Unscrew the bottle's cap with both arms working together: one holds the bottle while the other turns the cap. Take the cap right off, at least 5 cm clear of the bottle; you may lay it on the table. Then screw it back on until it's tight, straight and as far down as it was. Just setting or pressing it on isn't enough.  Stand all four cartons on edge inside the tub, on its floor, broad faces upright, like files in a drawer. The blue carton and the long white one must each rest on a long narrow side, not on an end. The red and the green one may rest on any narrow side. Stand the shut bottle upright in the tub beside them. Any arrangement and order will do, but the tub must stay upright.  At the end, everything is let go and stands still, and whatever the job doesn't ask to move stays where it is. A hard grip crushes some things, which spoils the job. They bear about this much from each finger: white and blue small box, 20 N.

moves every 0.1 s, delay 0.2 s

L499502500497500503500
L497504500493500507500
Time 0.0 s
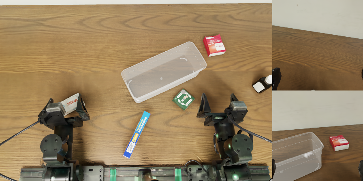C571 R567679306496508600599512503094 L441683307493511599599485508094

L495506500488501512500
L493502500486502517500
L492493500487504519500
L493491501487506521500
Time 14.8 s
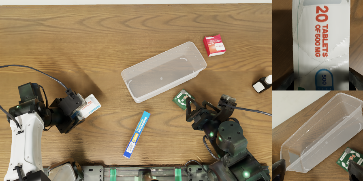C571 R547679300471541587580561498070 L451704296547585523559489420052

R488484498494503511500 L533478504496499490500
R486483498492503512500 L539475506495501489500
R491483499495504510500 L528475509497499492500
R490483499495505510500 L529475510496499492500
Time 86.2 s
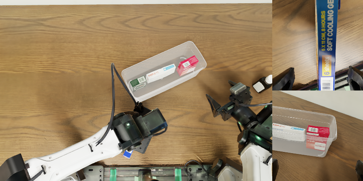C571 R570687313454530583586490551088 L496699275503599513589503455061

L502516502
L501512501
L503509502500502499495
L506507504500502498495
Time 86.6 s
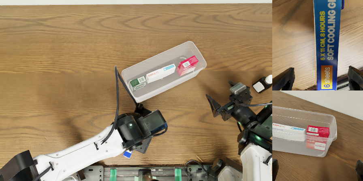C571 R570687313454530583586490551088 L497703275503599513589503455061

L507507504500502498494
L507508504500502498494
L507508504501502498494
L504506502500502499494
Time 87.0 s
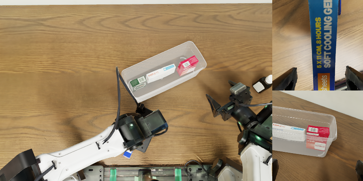C571 R570687313454530583586490551088 L499705276506599514589501455052

L502505501499502500494
L501504501499501500494
L501504501499502500494
L501504501499502500494
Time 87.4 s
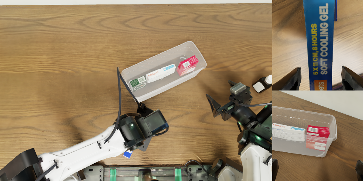C571 R570687313454530583586490551088 L500705276507599515589501455044

L501504501499502500494
L501503500499502500494
L501502500499501499494
L501501500499500499494
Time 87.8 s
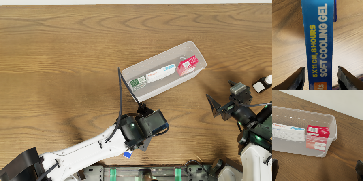C571 R570687313454530583586490551088 L500706277506599515588501453034

L500500500500500500494
L500500500500499500494
L500500501500499500494
L500500500500499500494
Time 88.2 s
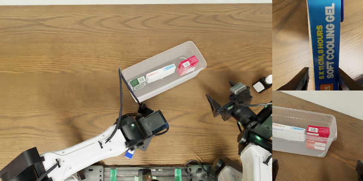C571 R570687313454530583586490551088 L500706277507599515588501453027

L500500501500499500494
L500500501500499500495
L500500501500499500507
hold
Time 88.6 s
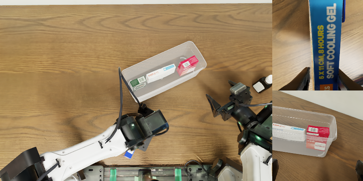C571 R570687313454530583586490551088 L500706277507599515588501453025

hold
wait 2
R503500502497503502500 L501492501501500497500
R507499504494505503500 L502483501503500494500
R513498506490509505496 L504469505504503492500
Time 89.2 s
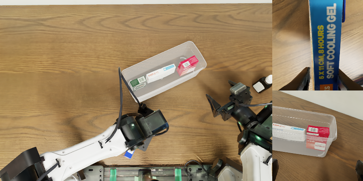C571 R570687313454530583586491551088 L500706277507599515588501453025

R517496509488511506500 L506456508505505491500
R516496509490510505500 L509455509505507491500
R517497508490511505500 L516450513506510492500
R517498507489511505500 L515448514504513495500
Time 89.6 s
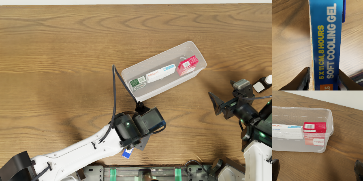C571 R573686315458538583590502544084 L499700278510598515588499452025

R518498508488511506500 L516445517504515496500
R520498509488512506495 L518448520503517498500
R520498508488513506495 L517451520503519499500
R519498507489512505500 L516455520503518499500
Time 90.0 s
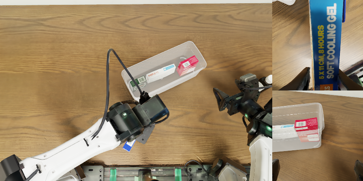C571 R578686317464546581593513534082 L502686282511598515583499444025

R520498506488512505500 L517463527503518498500
R521499506487513505500 L519470533502517498500
R520499506489512504500 L518478533502516499500
R519499505490512504495 L517483533502516499500
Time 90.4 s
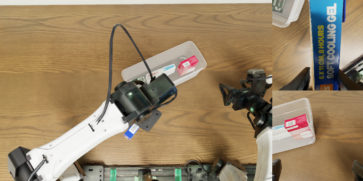C571 R583686318469556577595523521080 L506676292511599513575500434025

R519500504489512504495 L518486535502516498500
R519500505488512504500 L518487539502516498500
R515499504492509502500 L514488525502513498500
R516500504492509502500 L514488525502514498500
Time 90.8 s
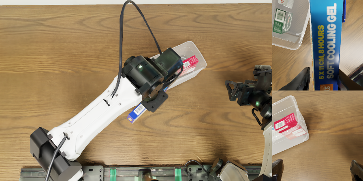C571 R588686319474564572595530507076 L511675304511599510567500426025

R516500503491510503500 L516486529503515497500
R519500505489512503500 L519487539503516496500
R515499504492509502500 L513490526502513498500
R517500504491510502495 L514493526503514497500
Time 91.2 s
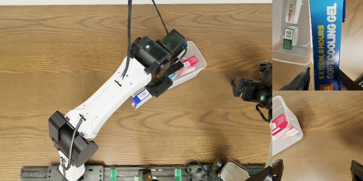C571 R592687320478570568594533496076 L515674315511599508560500420025

R518501504489511503495 L517492529504515496500
R519500505489511503500 L517492531504515495500
R523500505487513502500 L512500525502513498500
R526500505484515502500 L511505518501512499500
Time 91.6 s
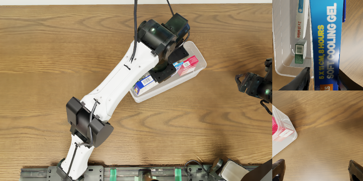C571 R596687321481577561592535483071 L519675325512599508551500414025

R529501506482517502500 L509500509501509498500
R531502506482518501500 L507494503501507497500
R532502506482518500500 L505488500501505497500
R532502506481518500500 L504486499502504497500
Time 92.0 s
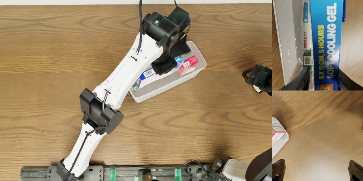C571 R603687323485587547587534464071 L521680330511599505545500411025

R533502506480517499500 L504488499502503497500
R533502506480517498500 L504488499501503498500
R534502505481517496500 L503490499501503498500
R532503505482516495500 L502493498
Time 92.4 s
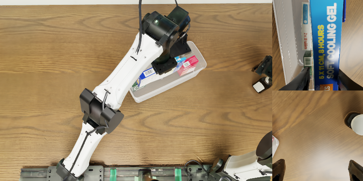C571 R612686325489595528579526444071 L521678330513599506543500410025

R524503503486512495500 L501495498
R521505502488511496500 L501495499
R518505501489509496500 L501495499
R517506503490508496500 L501495499
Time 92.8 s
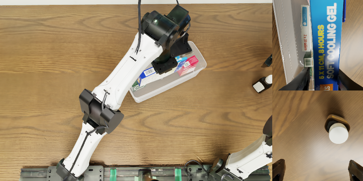C571 R620686326494599514571514431071 L521678330514599506541500409025

R514507502490507497500 L501496500
R511508501492505497500 L501496500
R509510501494504497500 L501496500
R507511500494503497500 L500497499
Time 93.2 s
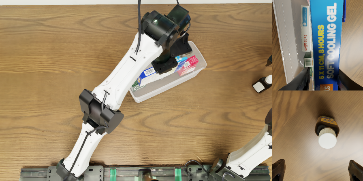C571 R624687327496600505566507426071 L521678330515599506541500409025

R506511500494503498500 L500497499
R505509500495502498500 L500497499
R503506500497502499500 L500497499
R502504500 L500497499
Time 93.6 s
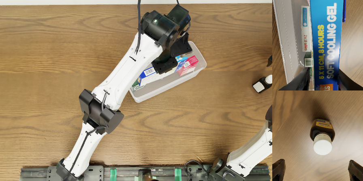C571 R626690328497600501564503424071 L522678330515599506541500409025

R501503500 L500497499
R501504500 L500497499
R501504500 L500497499
R500504500 L500498500
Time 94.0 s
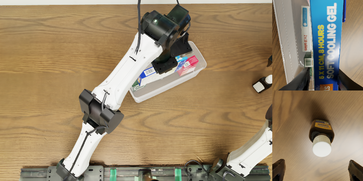C571 R626690328498600501564502423071 L521677330515599507541500409025

R500503499
hold
hold
hold
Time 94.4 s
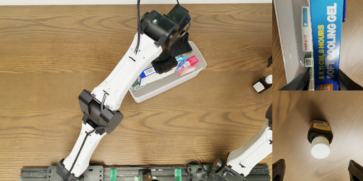C571 R627691327498600500563501423071 L521677330515599507541500409025

hold
R497506495498499501500 L500508500500500500504
R495511489496499502500 L500515499
R496518490496500502500 L499528498
R497522492498500501500 L498537497
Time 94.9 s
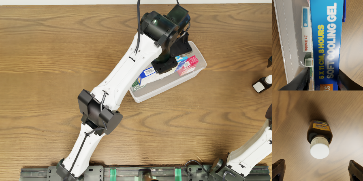C571 R626692326498600498563500423071 L522678330516598508541501409025

R500521498 L497545496497500502500
R499518498501499500500 L496545495497500503500
R499510499 L496533495497500502500
R499508498501499499494 L497526496
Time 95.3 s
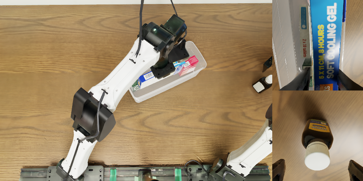C571 R626699326497600497563500423071 L521691330516598508541501409025

R499506500502499499494 L499522499
R499505499 L499520498
R499502498501499499489 L498521497
R498500498501499500494 L498519498
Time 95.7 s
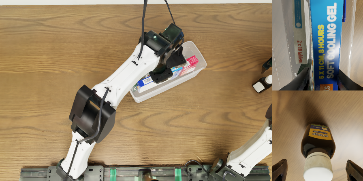C571 R626702326498600498563500423066 L521698329515599507541500409025

R498499498501499500495 L499516498
R498499498 L499514498
R498499498 L499512498
R498499498501499500490 L500511499
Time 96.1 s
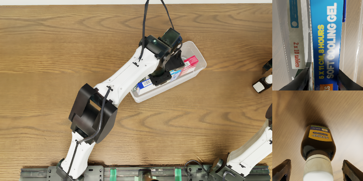C571 R627702327498600498563500423056 L521702329515599507541500409025

R498497498501499500494 L500512500
R499495499501499499495 L501513500
R500494500 L500513499
R500494501502500499494 L499512499
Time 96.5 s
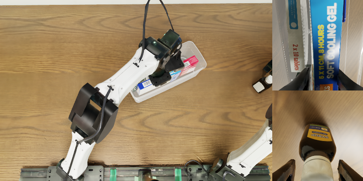C571 R626704326497600497563499423048 L521704329515599507541501409025

R500494501502500499490 L499511498
R500497500501500500493 L499511498
L499511498
L499511498
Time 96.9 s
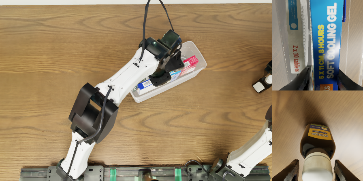C571 R626702326498600499564500423037 L521704329515599508541501409025

L499509498
L500507499
R499501500500500500494 L500506500499499500514
R499501500500500500494 L500506500499499500513
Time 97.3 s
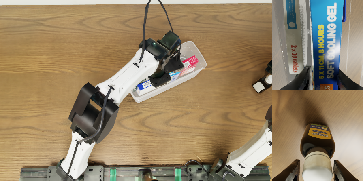C571 R626702326498600499564500423037 L521705329515599507541500409024

R500501500500500500487 L499506499499499501507
R500500501500500500487 L499505498
R500500501500500500487 L499505499
R500500501500500500494 L498504500
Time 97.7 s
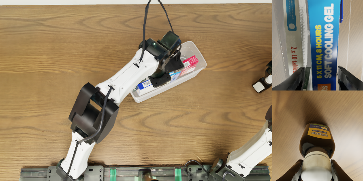C571 R626702326498600498564500423029 L521706329516598507541500409037

R500500501500500500494 L499504500
R500500501500500500494 L499504500
R500500501500500500504 L499504500
L499503500
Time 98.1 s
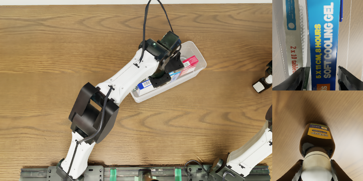C571 R626702326498600498564500423029 L521706329516599507542500409037

L499503500
L499503500
hold
hold
hold
